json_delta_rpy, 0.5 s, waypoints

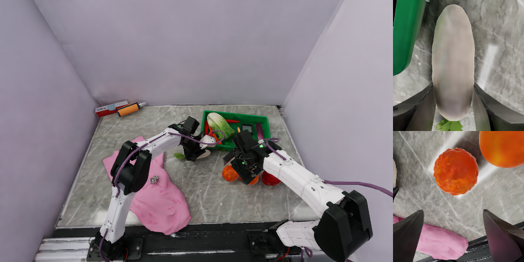R 260 -173 118, 33 -1 -94, -74 -62 -25, 84. L 396 -3 21, 9 -45 -89, -98 -18 0, 46. Camera -73 5 823, 62 -3 -79, -4 -100 1

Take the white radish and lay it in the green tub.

{"right": {"position": {"x": 18.7, "y": 16.4, "z": 19.5}, "rotation": {"roll": 5.8, "pitch": -4.6, "yaw": 10.9}}, "left": {"position": {"x": -14.8, "y": 2.7, "z": 65.4}, "rotation": {"roll": -0.9, "pitch": 2.0, "yaw": 3.0}, "grip": 0.00}}
